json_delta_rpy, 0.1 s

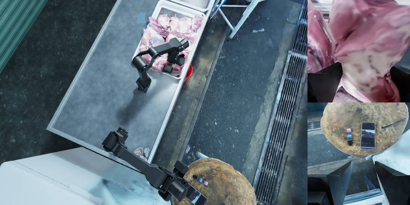R 412 -267 228, 55 -11 -83, -19 -98 0, 46. L 120 401 76, 0 -3 -100, 3 -100 3, 67. Camera 197 -86 1082, -8 18 -98, 92 39 0

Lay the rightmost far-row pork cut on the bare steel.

{"right": {"grip": 0.54}, "left": {"position": {"x": -0.1, "y": -1.7, "z": -0.3}, "rotation": {"roll": -0.3, "pitch": 0.0, "yaw": -0.1}, "grip": 0.30}}
